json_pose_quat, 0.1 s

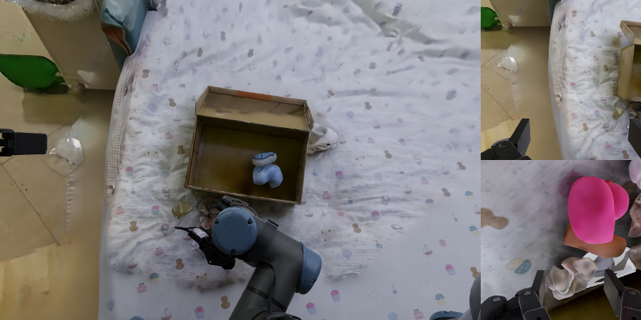R 417 13 51, 38 -5 -92, 55 81 19, 57. L 377 349 460, 50 -1 -86, 0 -100 1, 88. Camera 118 9 921, 47 2 -88, 5 -100 0
{"right": {"position": [0.417, 0.013, 0.051], "rotation": [0.194, 0.302, 0.932, 0.037], "gripper": 0.057}, "left": {"position": [0.377, 0.349, 0.460], "rotation": [0.004, 0.966, -0.001, 0.260], "gripper": 0.088}}

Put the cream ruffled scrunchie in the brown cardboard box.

{"right": {"position": [0.420, 0.012, 0.043], "rotation": [0.194, 0.302, 0.933, 0.037], "gripper": 0.058}}
